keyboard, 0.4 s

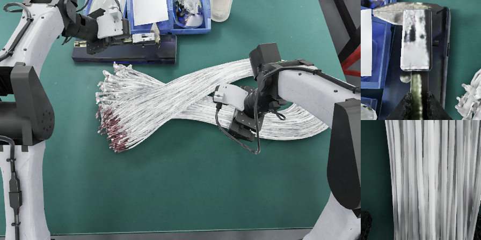R 157 689 365, -26 96 11, 32 -3 95, 90. L -154 617 572, 61 72 34, 8 37 -93, 16. Camera 712, 1 88 47, 100 -1 0

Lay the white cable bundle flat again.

R> x1 L> f1 x16
